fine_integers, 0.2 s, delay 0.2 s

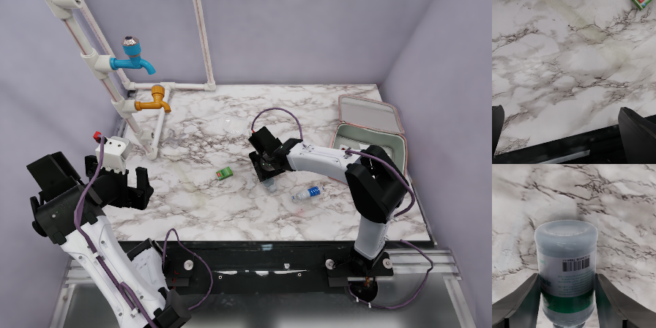R 304 -32 40, 40 18 -90, 41 -91 0, 43. L 161 326 263, 74 -20 -64, -26 -97 1, 89. Camera -110 44 852, 49 -1 -87, -1 -100 0
30428,-3241,3963,-29045,-6227,-6641,4285,16093,32607,26333,27265,-3529,12673,8920

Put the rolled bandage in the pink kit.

29915,-3453,6957,-29080,-6288,-6328,1822,16090,32587,26356,27238,-3554,12691,8920
